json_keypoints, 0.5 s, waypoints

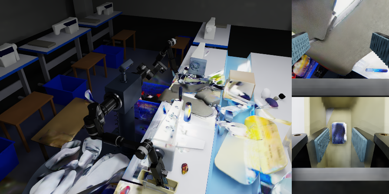R 678 -566 43, 33 3 -94, 10 -99 0, 36. L 343 496 202, 30 0 -95, 62 -76 20, 84. Base. Camera 945 -1358 1285, -37 74 -56, 89 45 0
{"right": {"points": [637.7, -569.5, 156.1, 674.6, -537.8, 43.0, 680.4, -593.3, 43.0]}, "left": {"points": [307.2, 496.1, 317.0, 375.4, 456.2, 212.8, 310.4, 535.2, 192.2]}, "base": [0.0, 0.0, 0.000]}

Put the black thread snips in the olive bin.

{"right": {"points": [633.2, -570.3, 206.3, 670.2, -538.1, 93.3, 675.8, -593.5, 93.1]}, "left": {"points": [307.2, 496.2, 317.1, 375.3, 456.3, 212.7, 310.3, 535.3, 192.2]}, "base": [0.0, 0.0, -0.001]}
